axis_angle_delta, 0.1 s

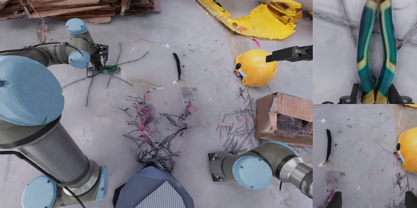R 371 -443 408, 44 -1 -90, -1 -100 0, 87. L 620 288 17, 1 0 -100, -100 2 -1, 43. Camera 115 17 758, 32 -8 -94, -8 -100 6

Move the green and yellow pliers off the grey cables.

left position: 0.0 0.0 0.4; gripper: 0.3
